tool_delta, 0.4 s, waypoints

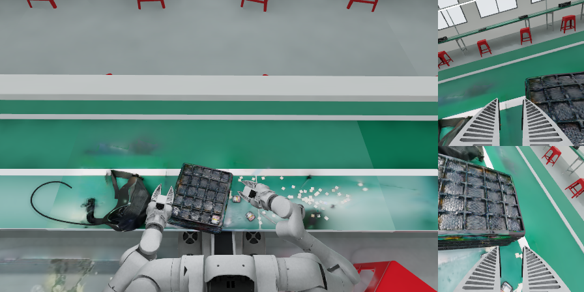R 121 1163 505, -42 71 57, 36 -45 82, 39. L -236 1134 487, 1 46 89, 96 23 -13, 39. Camera 1341, 1 84 54, 100 -1 0

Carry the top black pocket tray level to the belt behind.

R528495520513492467501 L500505519494492497501
